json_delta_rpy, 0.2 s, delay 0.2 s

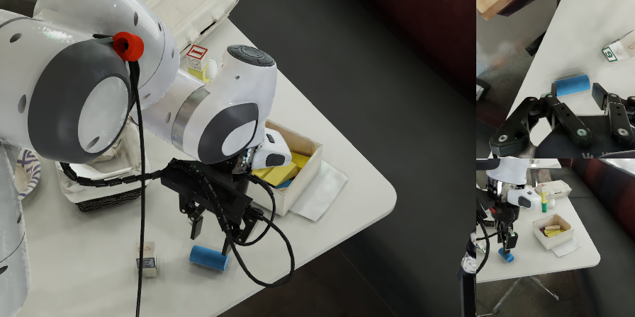R 329 -264 64, -23 20 -95, 62 78 2, 56. Camera -386 -210 1163, 62 -8 -78, -13 -99 0

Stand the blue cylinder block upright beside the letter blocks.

{"arm": {"position": {"x": -1.0, "y": -2.0, "z": -0.5}, "rotation": {"roll": 2.3, "pitch": 1.6, "yaw": -7.7}}}
